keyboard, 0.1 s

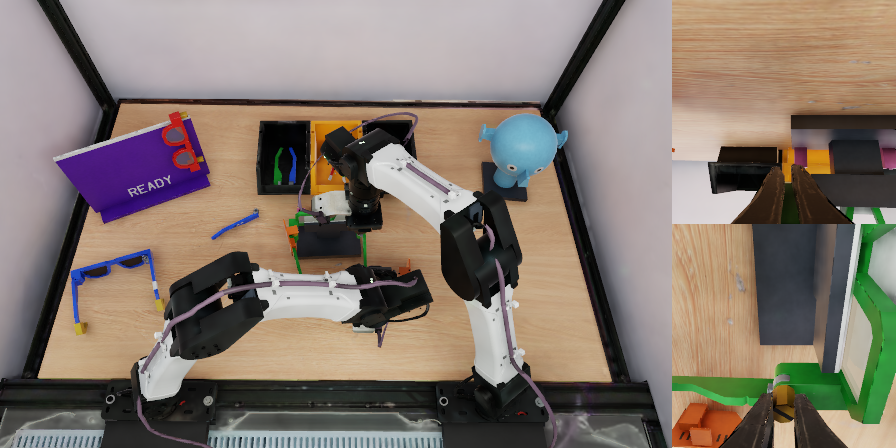R 61 867 492, 0 100 0, -7 0 100, 11. L 71 900 405, 0 72 69, -100 1 -1, 5. Camera 964, 1 87 50, 100 -1 0

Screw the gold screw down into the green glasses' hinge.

R> z11 L> d1 r1 x5
